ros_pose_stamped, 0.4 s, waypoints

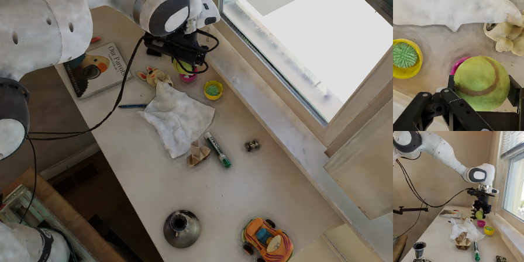R 654 24 78, 0 5 -100, -26 96 4, 62. Camera 234 -392 812, 33 30 -90, 65 -76 -1
pose: {position: {x: 0.6541, y: 0.0236, z: 0.0784}, orientation: {x: -0.133, y: 0.991, z: 0.023, w: 0.002}}
gripper: {position: 0.0621}

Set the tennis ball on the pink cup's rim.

pose: {position: {x: 0.6659, y: 0.0193, z: 0.0799}, orientation: {x: -0.117, y: 0.993, z: 0.000, w: 0.001}}
gripper: {position: 0.0468}
